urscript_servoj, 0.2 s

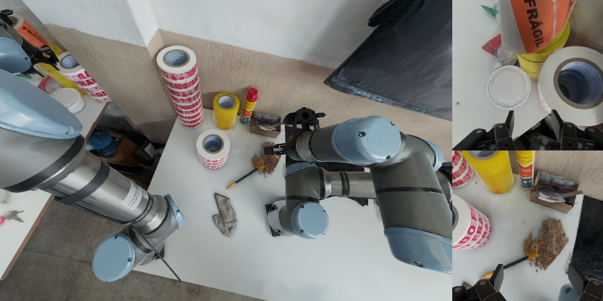R joints -17 -29 -132 -102 71 72, 249 -247 270, 34 0 -94, 0 -100 0, 87. L joints -57 -115 -79 -52 91 -2, 705 614 272, 34 24 -91, 58 -81 0, 55. Camera 77 7 751, 37 -12 -92, -15 -99 7
servoj([-0.2895, -0.5072, -2.3124, -1.7855, 1.2399, 1.2536]) # right
rq_move(1) # right
servoj([-0.9898, -1.9998, -1.3861, -0.9008, 1.5894, -0.0393]) # left
rq_move(96) # left

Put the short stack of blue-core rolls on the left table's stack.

servoj([-1.0352, -1.7805, -1.6956, -0.8223, 1.6111, -0.0889]) # left
rq_move(98) # left
